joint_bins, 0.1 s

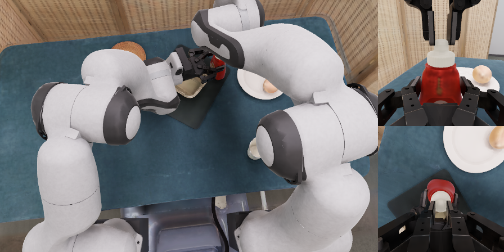R joints 2 19 8 -109 -3 128 29, 610 -144 184, 0 0 -100, -89 -47 0, 18. L joints -9 42 -11 -110 -117 118 114, 609 -138 105, 32 -94 -12, -95 -32 0, 59. Camera 51 -2 1077, 30 -2 -95, -5 -100 0

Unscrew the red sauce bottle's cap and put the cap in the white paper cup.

123 128 133 128 126 127 89 0 128 128 128 128 128 128 128 56
